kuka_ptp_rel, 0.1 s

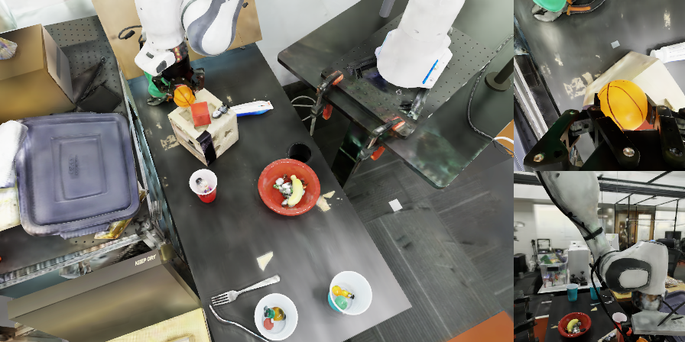R joints -54 44 16 -109 -24 150 -77, 482 -373 166, -1 0 -100, -81 59 1, 53. Camera 766 242 945, -31 -34 -89, -74 68 0

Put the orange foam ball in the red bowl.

PTP_REL {A1 0.01, A2 -0.01, A3 -0.02, A4 -0.10, A5 -0.13, A6 0.18, A7 0.15}
GRIP(12.1)
